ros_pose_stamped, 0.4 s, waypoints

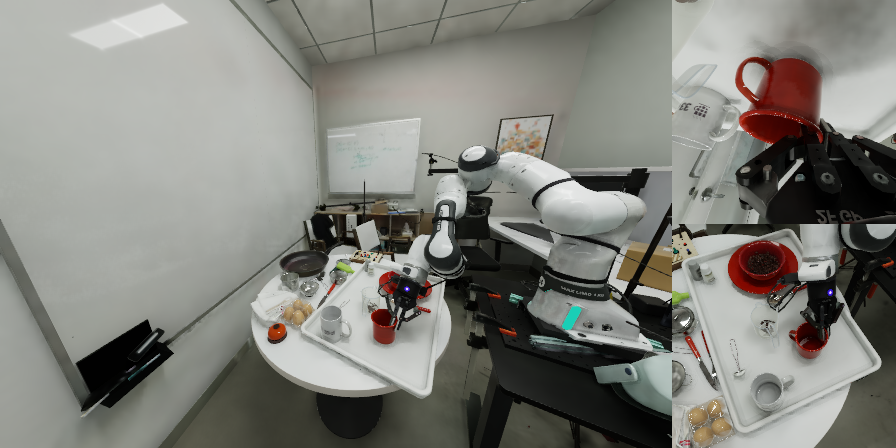R 453 218 78, 18 63 -76, -98 9 -17, 10. Camera 356 768 585, 48 -84 -26, -87 -49 -3
pose: {position: {x: 0.4533, y: 0.2179, z: 0.0779}, orientation: {x: -0.654, y: 0.672, z: 0.171, w: 0.302}}
gripper: {position: 0.0103}

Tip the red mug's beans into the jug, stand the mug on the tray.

pose: {position: {x: 0.4518, y: 0.2217, z: 0.0728}, orientation: {x: -0.653, y: 0.671, z: 0.168, w: 0.310}}
gripper: {position: 0.0000}
